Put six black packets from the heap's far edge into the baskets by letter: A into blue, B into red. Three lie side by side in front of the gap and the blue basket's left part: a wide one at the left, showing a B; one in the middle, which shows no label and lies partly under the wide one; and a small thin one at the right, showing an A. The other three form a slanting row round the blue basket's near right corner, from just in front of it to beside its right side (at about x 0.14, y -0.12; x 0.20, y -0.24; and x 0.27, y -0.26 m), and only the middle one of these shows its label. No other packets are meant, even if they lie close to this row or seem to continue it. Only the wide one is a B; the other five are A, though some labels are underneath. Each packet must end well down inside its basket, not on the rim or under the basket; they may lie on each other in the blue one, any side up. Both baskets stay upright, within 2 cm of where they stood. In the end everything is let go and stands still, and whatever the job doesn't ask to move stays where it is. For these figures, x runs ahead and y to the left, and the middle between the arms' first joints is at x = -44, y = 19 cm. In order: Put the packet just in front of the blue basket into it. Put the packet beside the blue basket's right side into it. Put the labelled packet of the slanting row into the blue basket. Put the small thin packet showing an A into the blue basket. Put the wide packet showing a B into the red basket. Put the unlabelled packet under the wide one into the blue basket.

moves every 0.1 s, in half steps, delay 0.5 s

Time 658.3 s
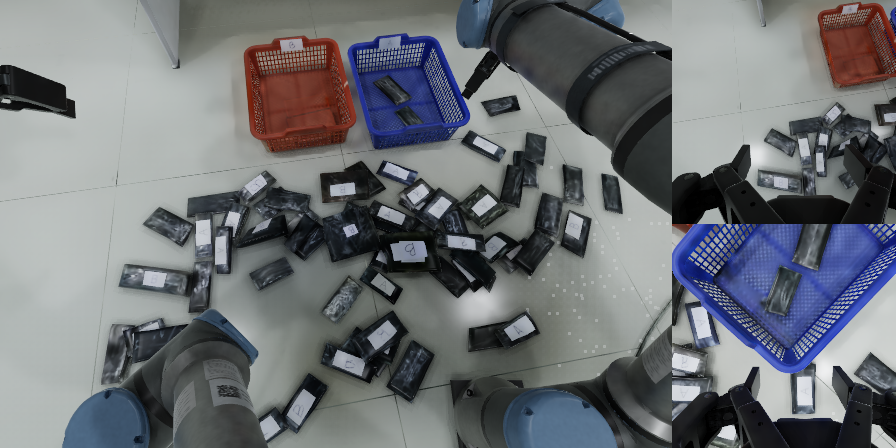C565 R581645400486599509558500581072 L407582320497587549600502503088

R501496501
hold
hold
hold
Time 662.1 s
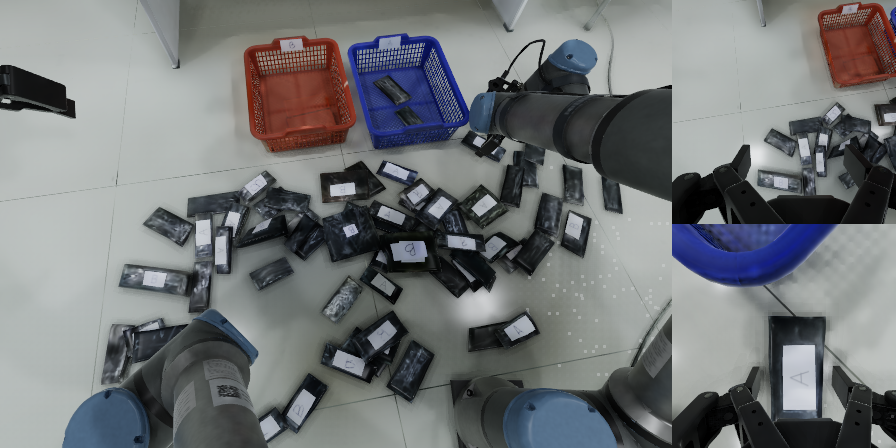C565 R603690392486598510558500582064 L407582320497587549600502503088

hold
hold
hold
hold
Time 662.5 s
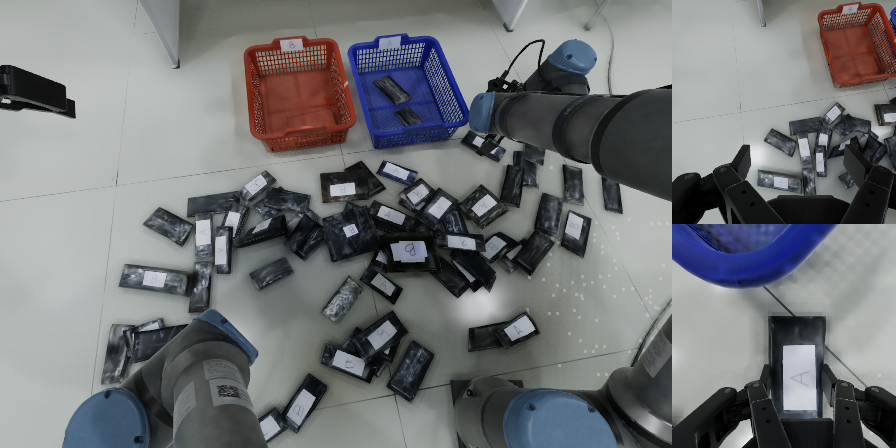C565 R602690392486598510558500581050 L407582320497587549600502503088

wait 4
R506476497
R513452496
R522408491
R530384490
R522364491
R513362496
R479368510
R456376519
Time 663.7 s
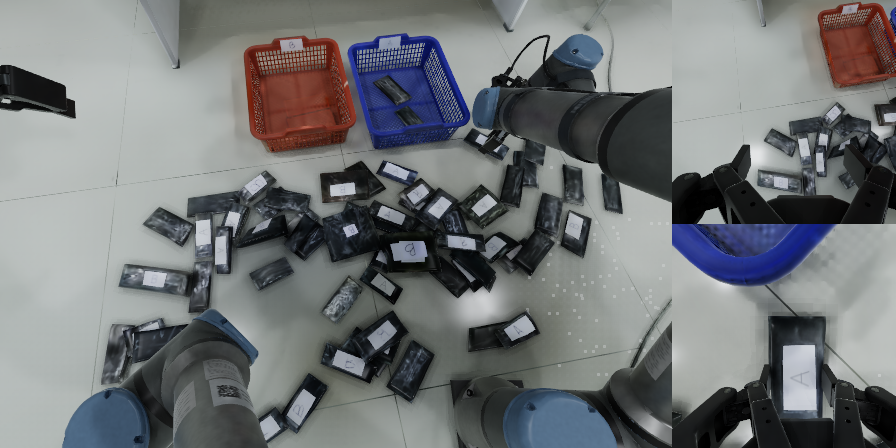C565 R604685391486599510558501581050 L407582320497587549600502503088

R423394534
R410406538
R397418545
R397420545
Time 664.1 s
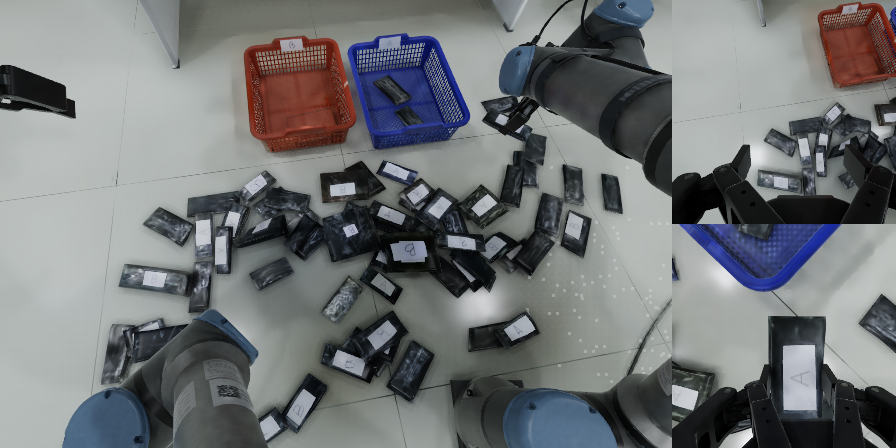C565 R607662390486599510558501581050 L407582320497587549600502503088

R396422547
R396426544
R433454529
R470480513
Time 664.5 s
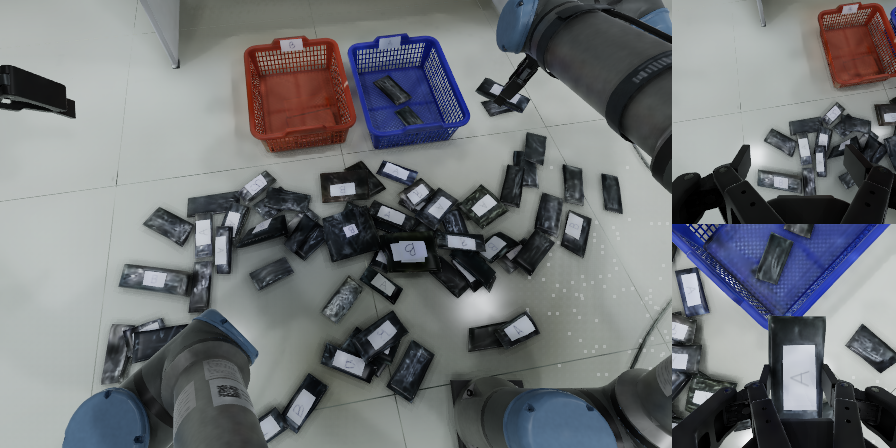C565 R594644396486598510558500581050 L407582320497587549600502503088

hold
hold
hold
R490522510
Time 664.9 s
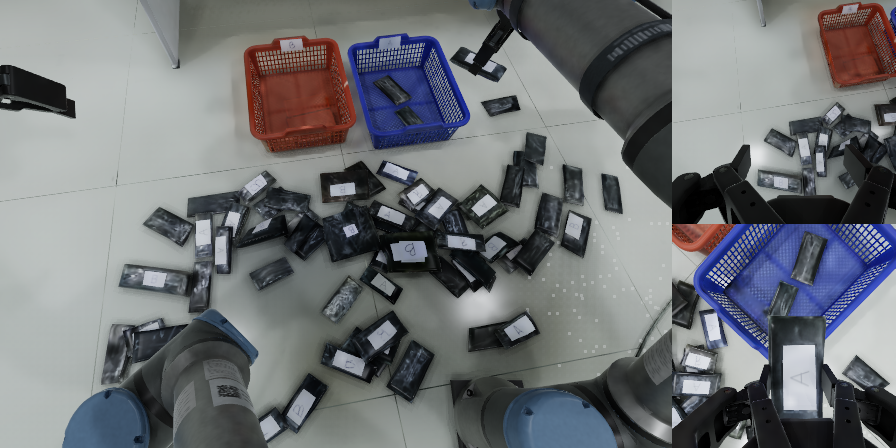C565 R576631404486598510558500581050 L407582320497587549600502503088

R467584532
R433666552
R409730557
R402746544
R415722524
R442654508
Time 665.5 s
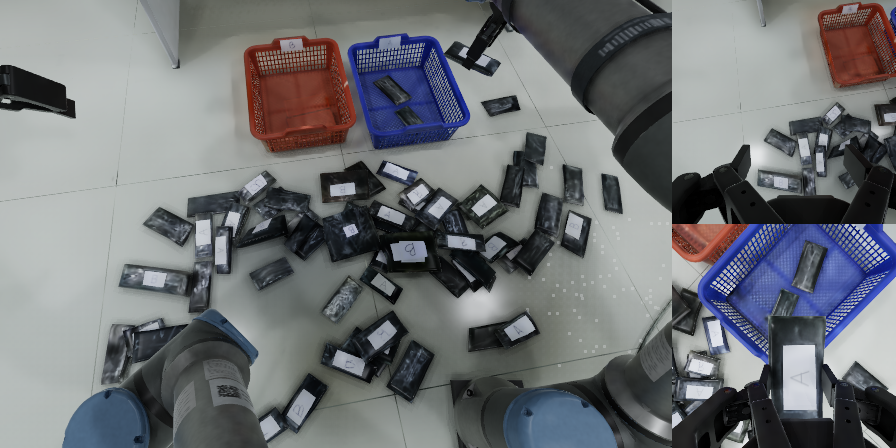C565 R574632406486598510558500581050 L407582320497587549600502503088

R473574499
R493518499
hold
hold
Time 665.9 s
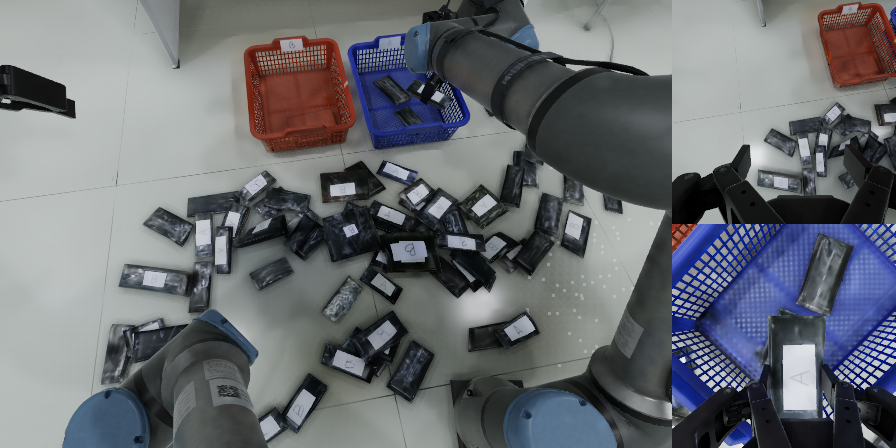C565 R559670415486598510558500581050 L407582320497587549600502503088

hold
R499504499500500500517
R499510499500500500517
R500510500500500500517
